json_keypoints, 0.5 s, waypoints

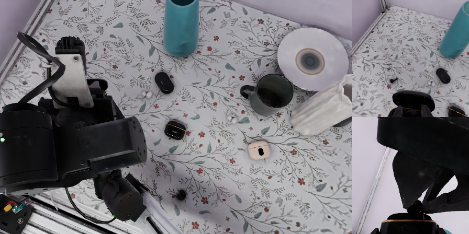R 288 184 254, 72 36 59, 25 -93 26, 54. L 299 187 294, 71 34 -62, 41 -91 -3, 18. Camera 185 -14 757, 25 10 -96, 37 -93 0
{"right": {"points": [201.2, 140.9, 183.0, 278.2, 218.6, 244.5, 297.0, 149.9, 263.6]}, "left": {"points": [214.5, 146.8, 368.9, 307.1, 170.0, 293.8, 291.6, 204.7, 295.0]}}

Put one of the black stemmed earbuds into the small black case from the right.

{"right": {"points": [201.1, 140.9, 184.4, 278.7, 216.0, 247.1, 296.1, 152.2, 264.5]}, "left": {"points": [218.4, 138.5, 371.8, 310.8, 162.7, 297.2, 296.9, 193.6, 297.7]}}
